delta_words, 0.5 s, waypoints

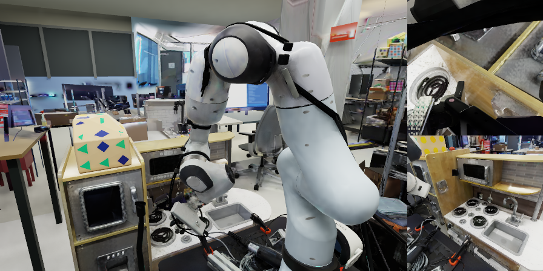R -161 524 730, -72 66 23, -69 -72 -10, 84. Camera 769, 0 26 97, 100 0 0

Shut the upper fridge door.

R right 4 up 6 near 10 ccw 1 tipleft 1 close 1
